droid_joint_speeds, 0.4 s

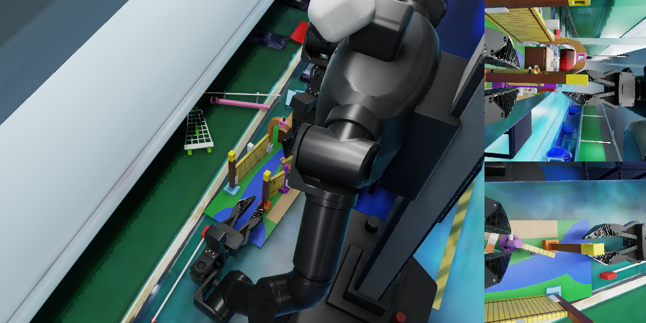R joints -18 -43 49 -157 -56 89 -11, 161 -11 161, 10 50 -86, 98 -18 1, 20. L joints 6 39 -29 -65 40 -48 -88, 193 139 112, -13 -99 0, -99 13 -1, 21. Camera -68 731 1265, 26 -50 -83, -89 -46 0

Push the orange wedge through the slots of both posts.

[0.00, 0.00, 0.00, 0.00, 0.00, 0.00, 0.00, 0.79, 0.37, 0.34, 0.06, -0.52, -0.02, 0.42, 0.66, 0.67]
